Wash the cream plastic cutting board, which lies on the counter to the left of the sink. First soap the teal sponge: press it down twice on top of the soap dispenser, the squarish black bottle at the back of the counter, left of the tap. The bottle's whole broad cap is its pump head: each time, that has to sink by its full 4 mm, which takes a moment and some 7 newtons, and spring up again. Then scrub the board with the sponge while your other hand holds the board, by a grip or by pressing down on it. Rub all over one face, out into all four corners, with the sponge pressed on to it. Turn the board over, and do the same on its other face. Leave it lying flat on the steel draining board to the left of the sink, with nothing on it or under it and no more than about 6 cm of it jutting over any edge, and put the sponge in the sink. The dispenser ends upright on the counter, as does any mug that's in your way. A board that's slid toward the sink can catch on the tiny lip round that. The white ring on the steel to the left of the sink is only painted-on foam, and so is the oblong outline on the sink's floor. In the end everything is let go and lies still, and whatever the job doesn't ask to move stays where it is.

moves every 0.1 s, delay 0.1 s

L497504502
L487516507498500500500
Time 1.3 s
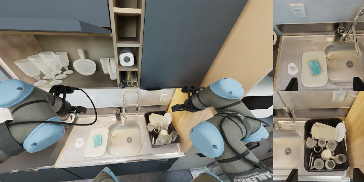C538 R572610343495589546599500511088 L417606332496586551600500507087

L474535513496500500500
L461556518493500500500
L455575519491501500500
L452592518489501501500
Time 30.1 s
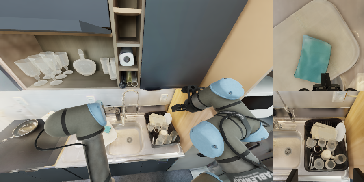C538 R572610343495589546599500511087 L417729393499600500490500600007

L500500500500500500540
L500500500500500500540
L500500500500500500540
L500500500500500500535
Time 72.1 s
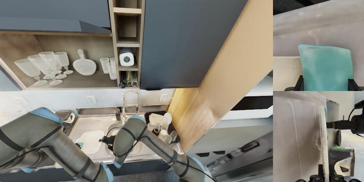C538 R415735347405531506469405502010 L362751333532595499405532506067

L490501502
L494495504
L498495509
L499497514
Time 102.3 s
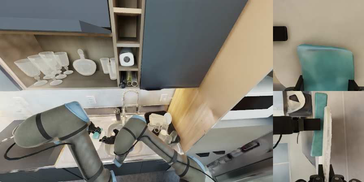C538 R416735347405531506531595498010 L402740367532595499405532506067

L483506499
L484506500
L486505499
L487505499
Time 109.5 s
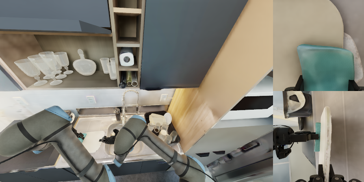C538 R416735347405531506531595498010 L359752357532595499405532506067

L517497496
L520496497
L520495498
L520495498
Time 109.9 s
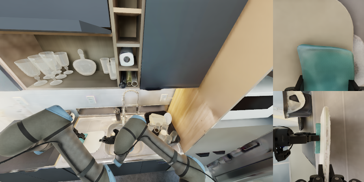C538 R416735347405531506531595498010 L364751356531595499405531506067

L520496498
L518496498
L517496499
L518496498
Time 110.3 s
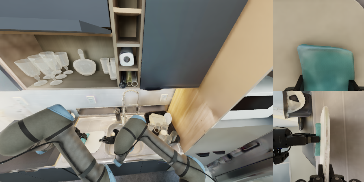C538 R416735347405531506531595498010 L369749356531595499405531506067

L519496498
L519495498
L519495498
L519495498
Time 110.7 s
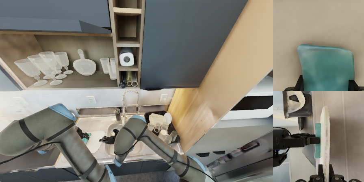C538 R416735347405531506531595498010 L375748356531595499405531506067

L519495498
L517496499
L517496499
L517496499
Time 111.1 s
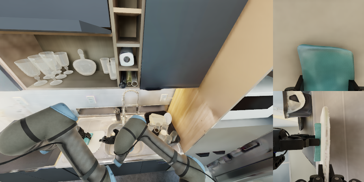C538 R416735347405531506531595498010 L380746355531595499405531506067

L519495498
L518495498
L519495498
L518495498
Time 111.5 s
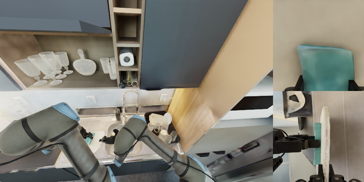C538 R416735347405531506531595498010 L386744355531595499405531506067

L519495498
L517496498
L517496499
L517495499
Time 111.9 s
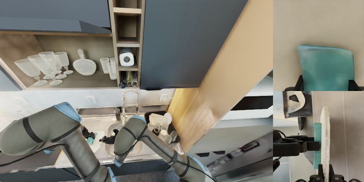C538 R416735347405531506531595498010 L391742355531595499405531506067

L518495498
L518495498
L518495498
L518495498
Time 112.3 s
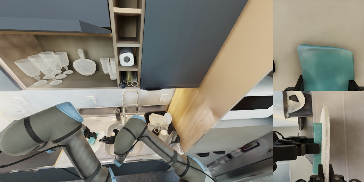C538 R416735347405531506531595498010 L397740354531595499405531506067

L518495498
L516495498
L510493497
L503491495
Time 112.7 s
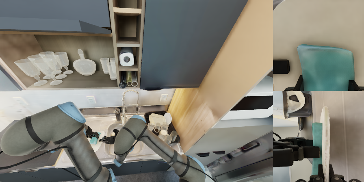C538 R416735347405531506531595498010 L402739354532595499405532506067

L499493490
L497496486
L498499483
L498499484
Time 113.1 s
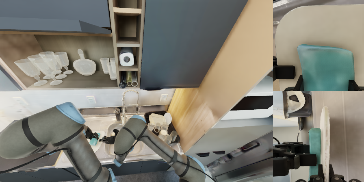C538 R416735347405531506531595498010 L403737350532595498405532506067

L498499484
L498499484
L498499489
L500503492
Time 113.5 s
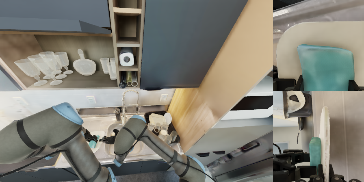C538 R416735347405531506531595498010 L402737344532595498405532506067

L501507495
L495508495
L489507498
L484506499
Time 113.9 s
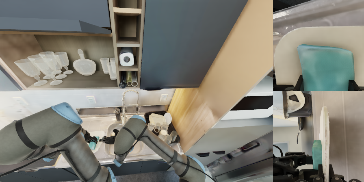C538 R416735347405531506531595498010 L402739343532595499405532506067

L484506500
L484506499
L484506500
L484506500
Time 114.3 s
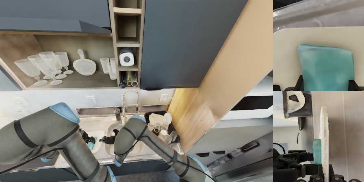C538 R416735347405531506531595498010 L396740343532595499405532506067

L485506500
L485506499
L485506499
L484506499
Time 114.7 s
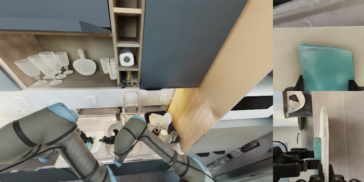C538 R416735347405531506531595498010 L391742343532595499405532506067

L484506499
L484506500
L484507500
L484507500
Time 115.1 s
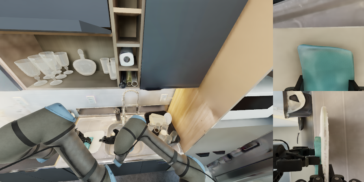C538 R416735347405531506531595498010 L385744344532595499405532506067

L486506499
L486506499
L485506499
L483507499
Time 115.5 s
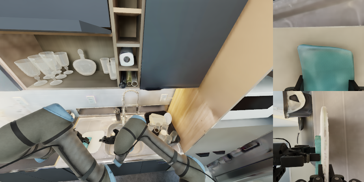C538 R416735347405531506531595498010 L380746344532595499405532506067

L484507499
L484506499
L484506499
L484507499
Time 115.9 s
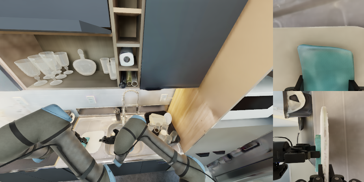C538 R416735347405531506531595498010 L374748344532595499405532506067

L486506499
L486506499
L486506499
L484507500
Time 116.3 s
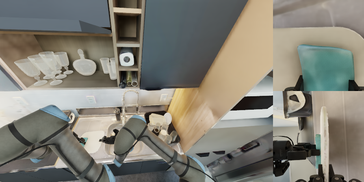C538 R416735347405531506531595498010 L369750344532595499405532506067

L484507499
L484507499
L485507499
L485507499
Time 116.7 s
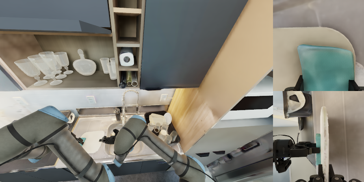C538 R416735347405531506531595498010 L363751345532595499405532506067

L486506499
L490500496
L494495494
L498494488
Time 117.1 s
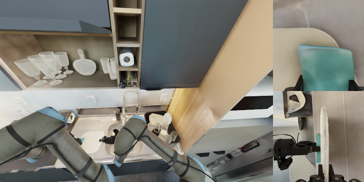C538 R416735347405531506531595498010 L359753344532595499405532506067

L499496486
L500499483
L499499484
L499499483
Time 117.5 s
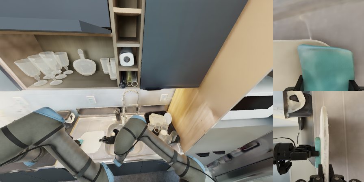C538 R416735347405531506531595498010 L359752339532595498405532506067

L499498483
L499498487
L500502490
L501506493
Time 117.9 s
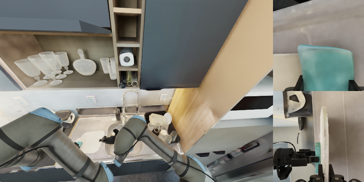C538 R416735347405531506531595498010 L359752334532595498405532506067

L507504494
L513500496
L517496497
L519495498
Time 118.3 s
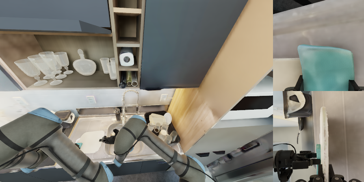C538 R416735347405531506531595498010 L361752333531595499405531506067

L519495497
L519495497
L518496498
L517496498
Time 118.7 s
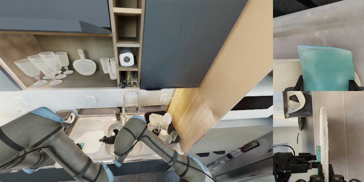C538 R416735347405531506531595498010 L367750332531595499405531506067

L517495498
L518495498
L518495498
L518495498
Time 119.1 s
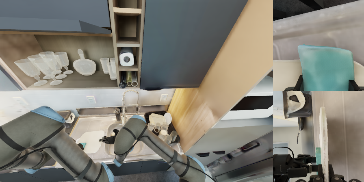C538 R416735347405531506531595498010 L372749331531595499405531506067

L518495498
L518495498
L518495498
L517495498
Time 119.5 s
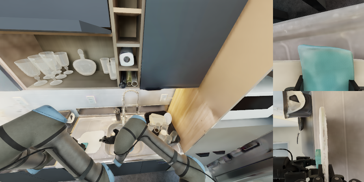C538 R416735347405531506531595498010 L378747331531595499405531506067

L517495498
L517495498
L518494498
L517495498
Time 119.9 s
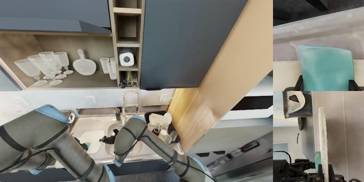C538 R416735347405531506531595498010 L383745330532595499405532506067

L517495498
L517495498
L517494498
L516495498
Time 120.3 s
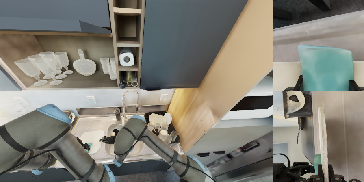C538 R416735347405531506531595498010 L389743329532595498405532506067

L516495498
L516495498
L517494498
L517494498
